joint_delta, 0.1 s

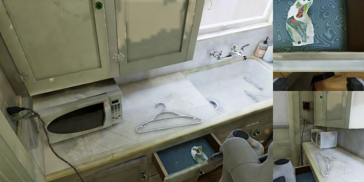R joints 54 -51 -145 -151 -119 155 84, 144 -235 -96, 9 3 -100, -31 -95 -6, 77. Camera -38 544 1033, 57 -47 -67, -63 -77 0

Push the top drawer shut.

R490483500507487489499499
